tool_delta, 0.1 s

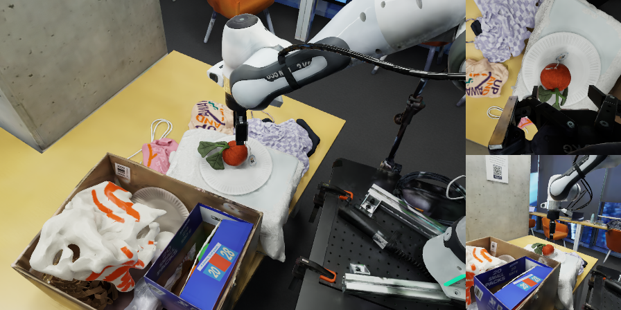R 17 728 669, -1 100 -1, 7 -1 -100, 89. Camera 1010, 0 78 63, 100 0 0

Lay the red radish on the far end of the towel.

R491494505501501504501
